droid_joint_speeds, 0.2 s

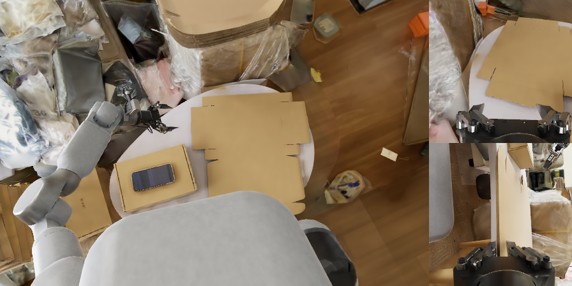R joints -109 70 8 65 -65 -5 59, 93 -229 11, 93 11 -34, 35 -6 94, 16. L joints 17 -64 36 -52 -22 0 53, 533 23 96, 7 -74 -67, -99 -10 2, 88. Camera 103 -52 1196, 25 -6 -97, -21 -98 0

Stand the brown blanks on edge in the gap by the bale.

[-0.27, -0.15, 0.03, 0.50, 0.04, -0.14, -0.20, 1.00, 0.00, 0.00, 0.00, 0.00, 0.00, 0.00, 0.00, 0.00]
